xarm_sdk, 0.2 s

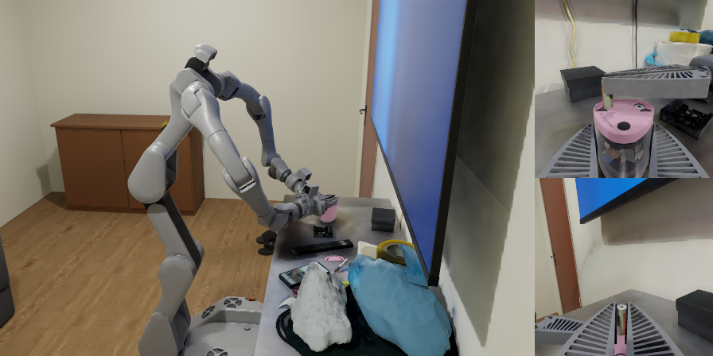R 539 77 106, 64 77 -8, 76 -64 -9, 12. L 509 87 47, 72 -61 -34, -65 -76 1, 75. Base. Camera 454 -1831 887, -10 93 -34, 99 11 0
right.set_servo_cartesian([539.1, 76.8, 105.8, -132.2, -83.2, 2.3])
right.set_gripper_position(88)
left.set_servo_cartesian([509.2, 87.0, 47.0, 179.0, -70.2, -39.3])
left.set_gripper_position(530)
base.move(0.0, 0.0, 0.0)

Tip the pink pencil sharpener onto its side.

right.set_servo_cartesian([539.1, 76.8, 103.3, -132.7, -83.3, 2.7])
right.set_gripper_position(47)
left.set_servo_cartesian([508.0, 87.6, 45.1, 178.8, -69.9, -39.2])
left.set_gripper_position(484)
